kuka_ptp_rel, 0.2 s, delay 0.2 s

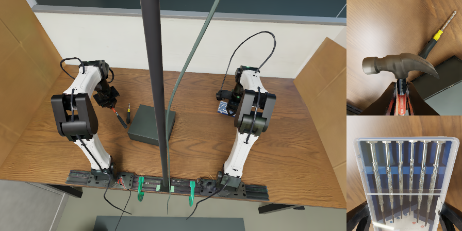R joints -8 117 99 -72 0 -83, 389 -312 106, -1 -1 -100, 96 -29 -1, 69. L joints 9 99 85 -75 2 -32, 315 300 151, 2 -1 -100, 66 -75 2, 9. Camera -183 -36 847, 56 3 -83, 8 -100 1

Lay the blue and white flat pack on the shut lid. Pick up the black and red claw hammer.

R: PTP_REL {A1 0.00, A2 -0.05, A3 0.16, A4 -0.13, A5 0.29, A6 0.30}
R: GRIP(28.8)
L: PTP_REL {A1 0.15, A2 0.38, A3 0.37, A4 -0.21, A5 0.26, A6 0.16}
L: GRIP(0.0)
